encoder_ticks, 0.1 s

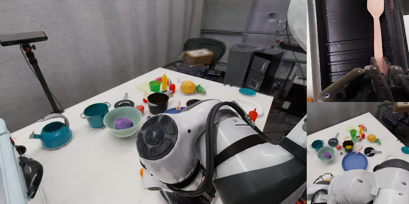R joints 38 29 6 -117 -21 123 -24, 390 306 31, -9 -42 -90, -99 13 4, 13. Camera 317 569 496, 56 -63 -53, -76 -65 -2
2477,2376,2121,721,1814,3444,1775,13

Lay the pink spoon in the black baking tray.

2475,2397,2121,752,1818,3441,1772,29
